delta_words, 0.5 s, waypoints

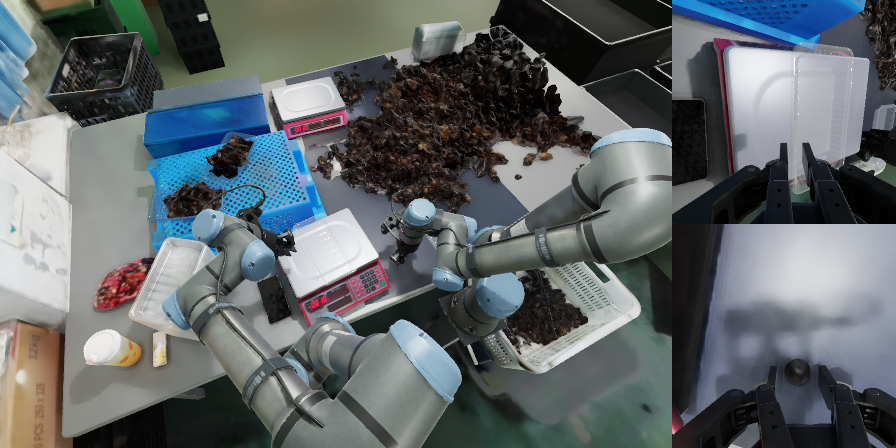R 230 1036 469, -1 100 0, 72 1 70, 41. L -139 850 408, 45 86 23, 76 -50 40, 16. Camera 1055, 0 86 51, 100 0 0

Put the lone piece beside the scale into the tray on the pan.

R down 6 cw 1 close 20 L left 96 up 115 near 50 tipnear 5 tipleft 10 close 1
